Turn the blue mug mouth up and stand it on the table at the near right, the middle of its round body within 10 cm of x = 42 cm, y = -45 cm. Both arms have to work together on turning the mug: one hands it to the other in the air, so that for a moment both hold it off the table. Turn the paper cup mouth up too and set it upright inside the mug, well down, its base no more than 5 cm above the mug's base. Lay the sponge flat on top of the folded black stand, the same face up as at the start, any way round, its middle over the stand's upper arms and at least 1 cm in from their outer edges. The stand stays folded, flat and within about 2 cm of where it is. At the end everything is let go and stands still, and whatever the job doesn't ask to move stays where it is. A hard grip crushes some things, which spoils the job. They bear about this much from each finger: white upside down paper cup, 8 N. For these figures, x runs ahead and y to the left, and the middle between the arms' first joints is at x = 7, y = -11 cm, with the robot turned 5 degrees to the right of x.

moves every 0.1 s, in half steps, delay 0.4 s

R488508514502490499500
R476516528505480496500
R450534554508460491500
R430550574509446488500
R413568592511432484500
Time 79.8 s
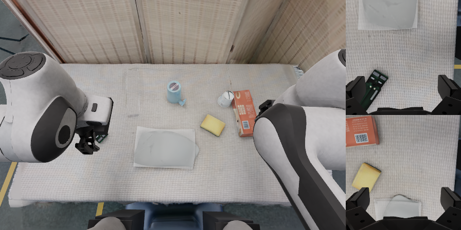C566 R564638295499600500497500400085e559556177 L439644297500600497497497400085e435555182

R406580602512424483500
R403586611511418482500
R403586614511416482500
R403582617511416482500
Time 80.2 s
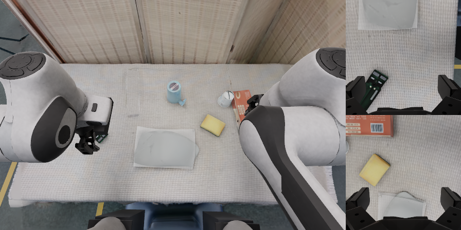C566 R557640303501600506514506401085e560554181 L439644297500600497497497400085e435555182

R402578623513416480500
R398578625513418480500
R397580626513418480500
R395582627514416482500
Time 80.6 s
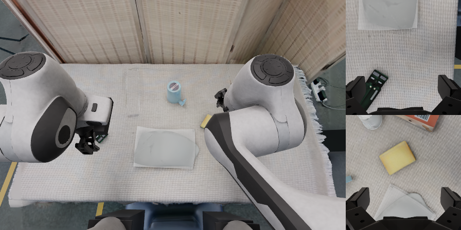C566 R542651317505598517552512415085e561549197 L439644297500600497497497400085e435555182

R395582627514416482500
R394584629514416482500
R394584629514416482500
R397580623512422483500
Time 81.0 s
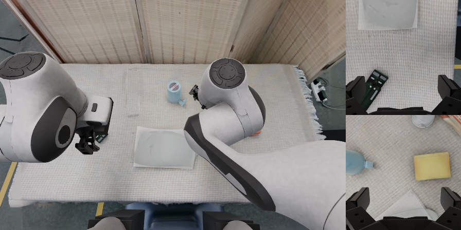C566 R527660333505596528582512444085e557548217 L439644297500600497497497400085e435555182

R401576618514426485500
R418564598510440487500
R434552582508452491500
R458536554505468494500
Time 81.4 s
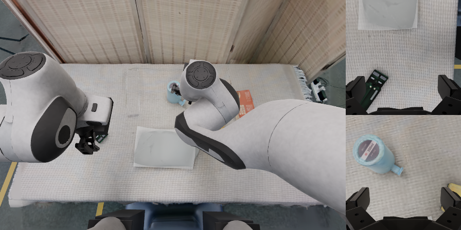C566 R513670350500593537598507482085e552552238 L439644297500600497497497400085e435555182

R475522536504480495500
R487512522503488498500
R492506513502492499500
R494506509502494499500
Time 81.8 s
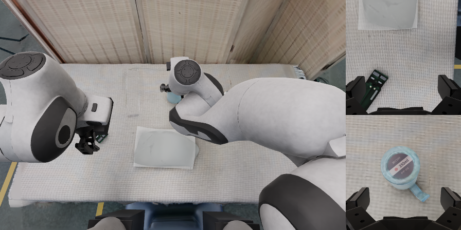C566 R502678362494591541599502511085e549558253 L439644297500600497497497400085e435555182

R495508506
R495508506
R496508505
R498506504
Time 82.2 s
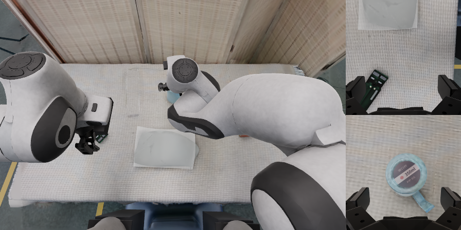C566 R500679364493591541599500515085e548560256 L439644297500600497497497400085e435555182

hold
hold
hold
R502496499
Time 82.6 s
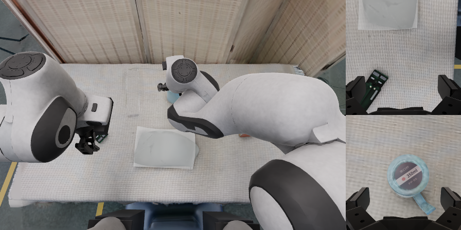C566 R499680365493591541599500517085e548561257 L439644297500600497497497400085e435555182

hold
hold
hold
hold
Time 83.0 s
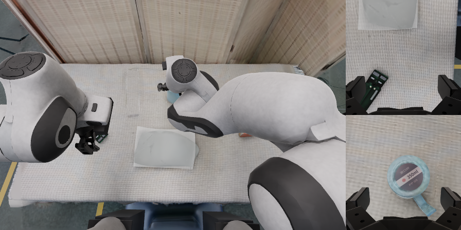C566 R499680365493591542598500517085e548561257 L439644297500600497497497400085e435555182

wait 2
R505514504
R510530510
R509550518
R506568528
R499578536
R494584542
R488576541
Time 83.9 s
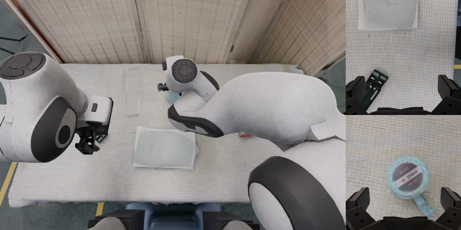C566 R500681366493591542598500518085e548562258 L439644297500600497497497400085e435555182

R484568539
R485546531
R487526522
R489512516
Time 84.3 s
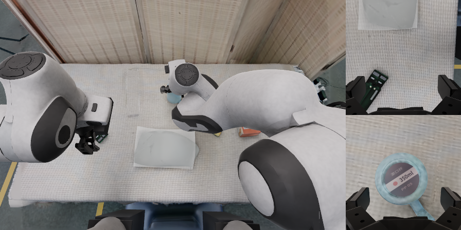C566 R501691369492591541598500519085e547567264 L439644297500600497497497400085e435555182

R491504512
R494504509
R496504508
R496506505
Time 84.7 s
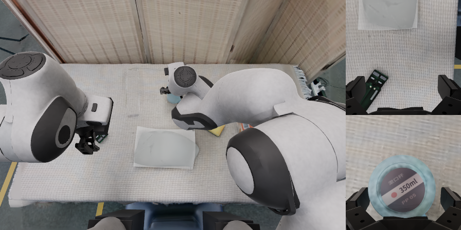C566 R500697372492591540598500520085e545572269 L439644297500600497497497400085e435555182

R495506504
R497504502
hold
hold
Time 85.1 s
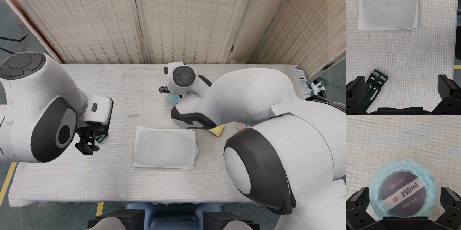C566 R500697372492591541598500518085e544572269 L439644297500600497497497400085e435555182

hold
hold
R502498499500500500460
R502498499500500500460
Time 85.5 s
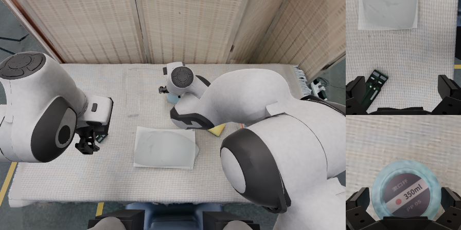C566 R499698373493591542599500517085e543573270 L439644297500600497497497400085e435555182

R502500499500500500460
R502500499500500500460
R502500499500500500460
R502500499500500500460
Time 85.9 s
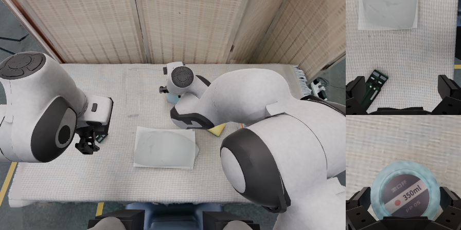C566 R499698373493591542599500517076e543573270 L439644297500600497497497400085e435555182

R502478499500500500460
R502458499
R502414499
R502374496
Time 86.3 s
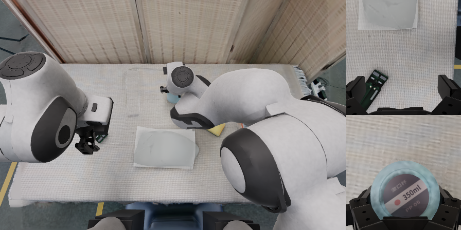C566 R499698373493591542598500517066e543573270 L439644297500600497497497400085e435555182

R517348490496512498490
R533336481495522496490
R553380468495542496490
R565428457493558498490
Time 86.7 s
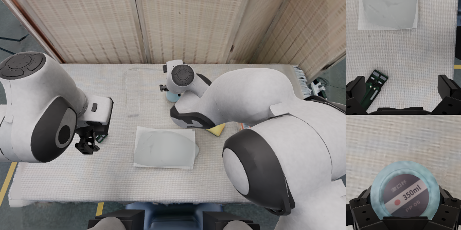C566 R498692375492590543599501517066e545570267 L439644297500600497497497400085e435555182

R574476448492572499490
R578502447493578498490
R579506452495580496490
R579500456496582498490
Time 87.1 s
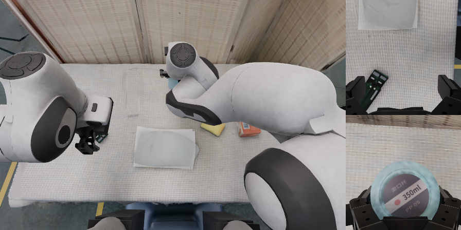C566 R502672377498589545600501503066e548563260 L439644297500600497497497400085e435555182

R578494457496582498490
R577488460498582497490
R577486463498582497490
R573486468498582497490
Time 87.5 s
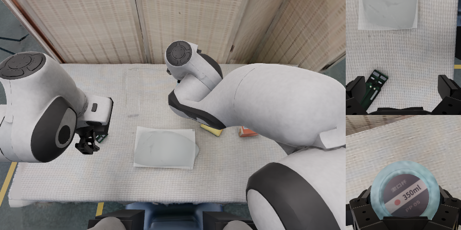C566 R513672372514590540594501465066e547560255 L439644297500600497497497400085e435555182

R567486470499576498490
R557488470497572500490
R541492472496558501490
R528496474494546502490
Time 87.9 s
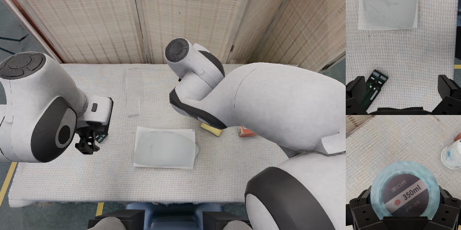C566 R525673368529591531572501430066e546560254 L439644297500600497497497400085e435555182

R510498480494530502490
R501500484494518502490
R492502486493510500490
R490502487493506500490
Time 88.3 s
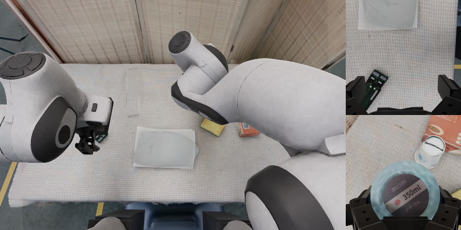C566 R535672366538590521545502411066e546560254 L439644297500600497497497400085e435555182

R490502487493504500490
R492500486493504500490
R494500489493502500490
R495498494
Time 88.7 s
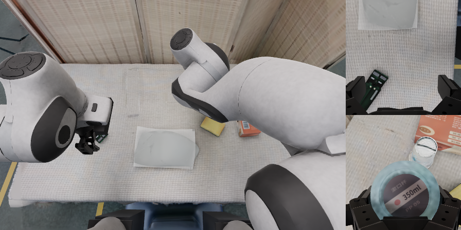C566 R537671366540590519537503407066e546560254 L439644297500600497497497400085e435555182

hold
hold
hold
hold
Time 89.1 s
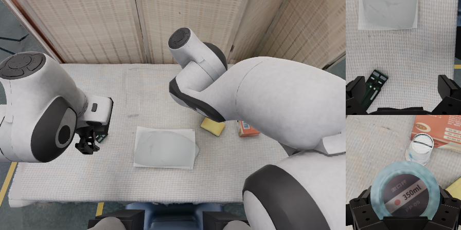C566 R536672364540590516535501406066e546560254 L439644297500600497497497400085e435555182

hold
hold
hold
hold
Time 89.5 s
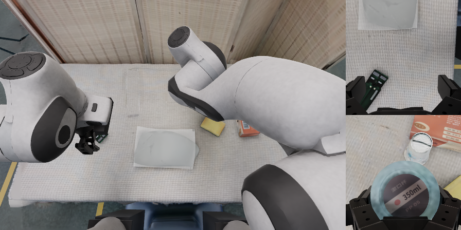C566 R536671364540591515535500406066e545560254 L439644297500600497497497400085e435555182

R520500500
R543500501
R584500502
R618502502
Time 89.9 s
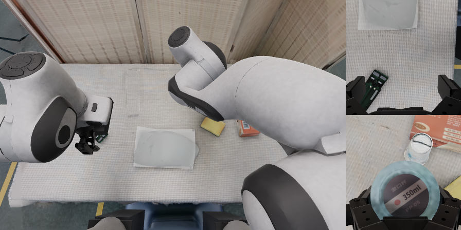C566 R536671364540591515536499407066e546560254 L439644297500600497497497400085e435555182

R643504501
R653504498
R618522492505498504490
R578538487505496504490
R528550484505496504490
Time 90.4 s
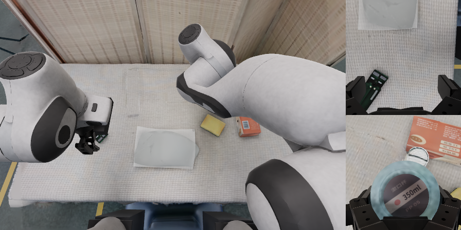C566 R547671366541590513535497406066e548560255 L439644297500600497497497400085e435555182

R496556488506494501490
R481556494506494501490
R478552497506496501490
R476550498507498500490
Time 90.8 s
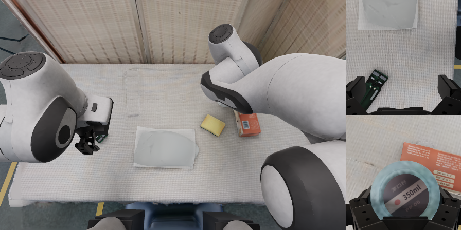C566 R566675366540591512533498406066e553560256 L439644297500600497497497400085e435555182

R476548498507500500490
R479554498507500500490
R482560499507500500490
R480564503507500500490
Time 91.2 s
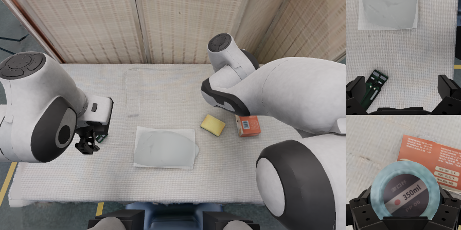C566 R565682366539591512536497407066e552562259 L439644297500600497497497400085e435555182

R475568506507502500490
R453550525508502501490
R433530544508502501490
R418512561508500501490
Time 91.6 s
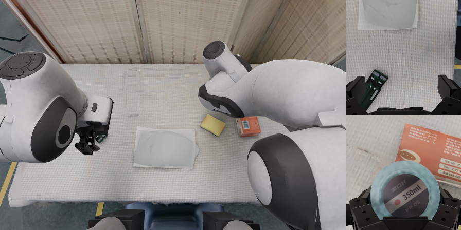C566 R562689365540591512536497407066e550564262 L439644297500600497497497400085e435555182

R408504568507502500490
R408502563504504499490
R409506562503506500490
R422508556503506500490
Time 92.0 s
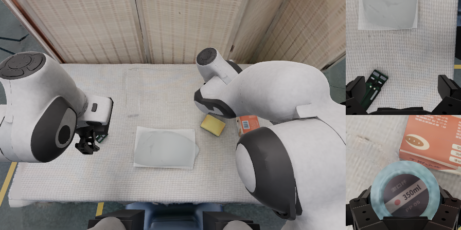C566 R557696367539591513537497407066e548569266 L439644297500600497497497400085e435555182

R435510550503506500490
R461510534503506500490
R479508523503506500490
R493506510503508500490
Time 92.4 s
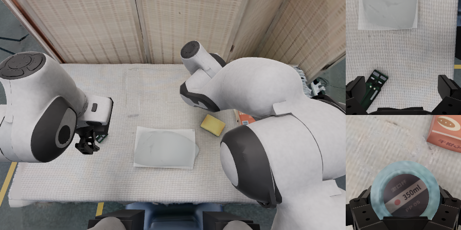C566 R543695376539591515538498408066e543573270 L439644297500600497497497400085e435555182

R496502505503508500490
R497500502503506500490
R497500502503506500490
hold
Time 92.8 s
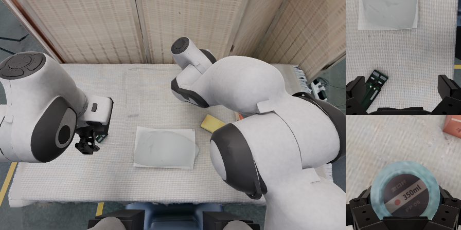C566 R537696381539591515539499408066e541578273 L439644297500600497497497400085e435555182

hold
hold
hold
hold
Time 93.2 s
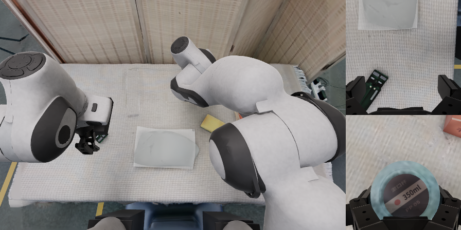C566 R537696381540591515537499407066e540578274 L439644297500600497497497400085e435555182

R504500502
R504498502
R503498500
hold
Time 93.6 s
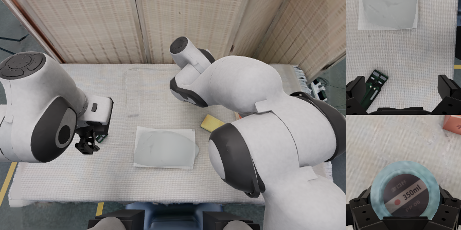C566 R536697381540591515535500406066e540579274 L439644297500600497497497400085e435555182

hold
hold
hold
hold
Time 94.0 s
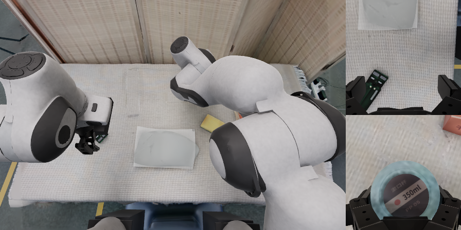C566 R537697381540591515535500406066e541579274 L439644297500600497497497400085e435555182

hold
R506498501497500510490
R511496502494500519490
R518492504488500534490
R523488508483498545490
R524484512484496552490
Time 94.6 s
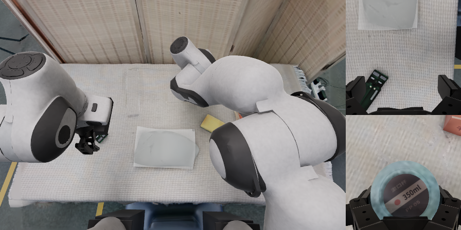C566 R537697381540591515536500407066e541579274 L439644297500600497497497400085e435555182

R523484511482496553490
R516488508483496555490
R508492507482496553490
R501498504482494553490
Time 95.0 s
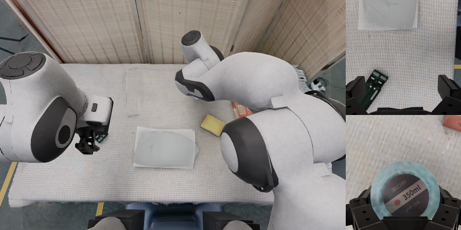C566 R540697382528596509534499406066e547578276 L439644297500600497497497400085e435555182

R496504508480494554490
R493512510483494555490
R491516512483496555490
R490520513485496551490
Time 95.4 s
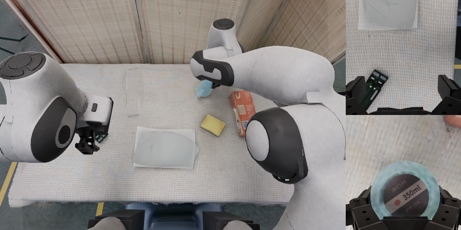C566 R545695383503600500533499406066e558579277 L439644297500600497497497400085e435555182

R485522514487496550490
R481522514487496547490
R479522515489496546490
R478522514491496542490
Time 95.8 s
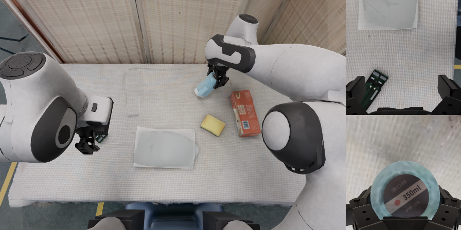C566 R546695382479597490534498406066e567583280 L439644297500600497497497400085e435555182

R478522514491496539490
R477524512493496538490
R476524511493496535490
R474526509493496535490
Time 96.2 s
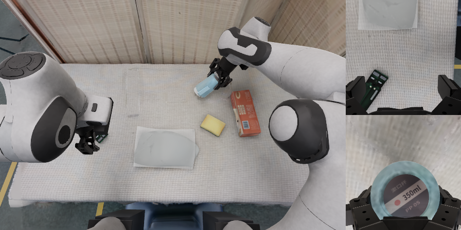C566 R546697382461590483534497406066e574590283 L439644297500600497497497400085e435555182

R473528507495498534490
R472530506495498534490
R472530506495498534490
R471532504493498535490
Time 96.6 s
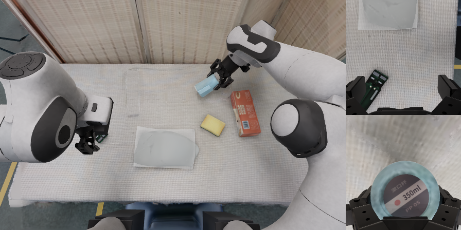C566 R546699382448583478534497406066e579597286 L439644297500600497497497400085e435555182

R469532505493498535490
R469532505495498534490
R469532505495498534490
R469532505497498532490
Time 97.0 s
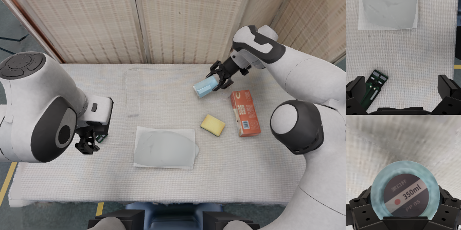C566 R544701382438574475535497406066e582605288 L439644297500600497497497400085e435555182

R468530507497498532490
R472526509499500526490
R476520511501500519490
R480514510504500512490
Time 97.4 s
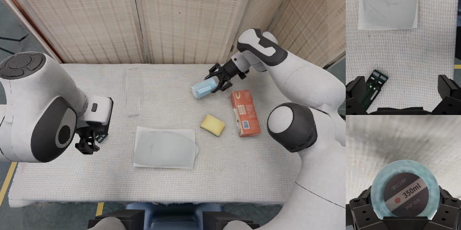C566 R543703381429564471535496406066e584614290 L439644297500600497497497400085e435555182

R482512509506498508490
R480510510505498506490
R480510507505498506490
R480510507504500505490
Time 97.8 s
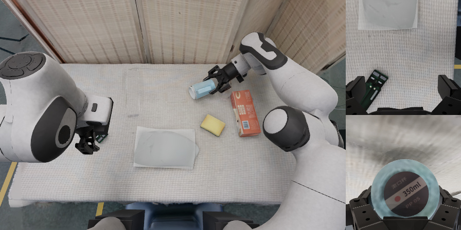C566 R541706380423556469535496406066e584621291 L439644297500600497497497400085e435555182

R485508504
R492506503
R500504503
R502502503
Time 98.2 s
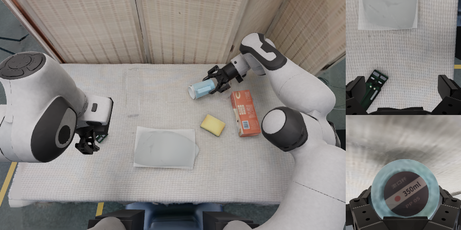C566 R540706381422555470535498406066e584623291 L439644297500600497497497400085e435555182

R504502502
R506502501
R506502501
R506502501
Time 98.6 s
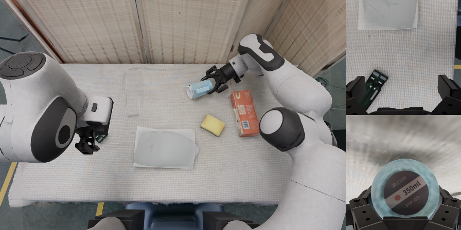C566 R538707381421554470536500407066e583625291 L439644297500600497497497400085e435555182

R504502502
R503502500
hold
hold
R502486499499500506490 L511500512501496492460
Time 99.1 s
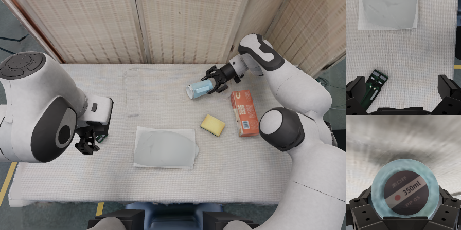C566 R538707382421554470535500406066e583625291 L439644297500600497497497400085e435555182

R502468499495500514490 L522502523502490486460
R494434485490498527490 L546504545505480469460
R484398472484496542490 L563506568506474458467
R465374439478492551490 L581508589508466447477
R451360414474490556490 L591510602508462440486
R439356391474488556490 L597512610505458436495
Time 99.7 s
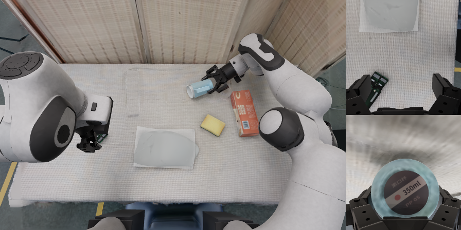C566 R539706382421553470535500406066e583624291 L441644298504600498499498400068e434555182

R432352371473484555490 L598514612505458436500
R434356367477482549490 L596514613505460436500
R438360366479482545490 L595514614508460437500
R451380384482484536490 L593514615509460438500
